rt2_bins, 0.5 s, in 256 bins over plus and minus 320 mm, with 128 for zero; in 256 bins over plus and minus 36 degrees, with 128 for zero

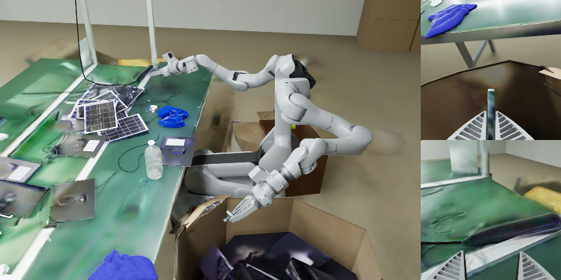R 773 -456 78, 79 -46 -41, -51 -86 0, 56. L 179 649 23, 71 41 -58, 30 -91 -28, 6. Camera 129 1623 1037, 11 -82 -56, -99 -14 0

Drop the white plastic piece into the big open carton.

0 129 123 128 108 138 140 194 128 128 128 128 128 128 157
